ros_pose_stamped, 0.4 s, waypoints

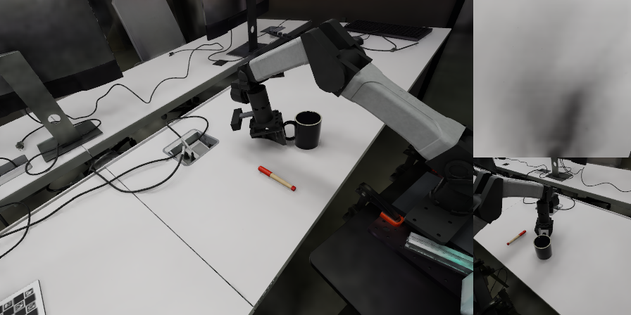R 437 28 24, -13 -12 -98, 75 -66 -2, 43. Camera -26 458 527, 66 -34 -67, -57 -81 -14
pose: {position: {x: 0.4374, y: 0.0279, z: 0.0237}, orientation: {x: 0.908, y: 0.409, z: -0.086, w: 0.030}}
gripper: {position: 0.0429}

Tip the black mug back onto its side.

pose: {position: {x: 0.4342, y: 0.0226, z: 0.0288}, orientation: {x: 0.907, y: 0.411, z: -0.086, w: 0.030}}
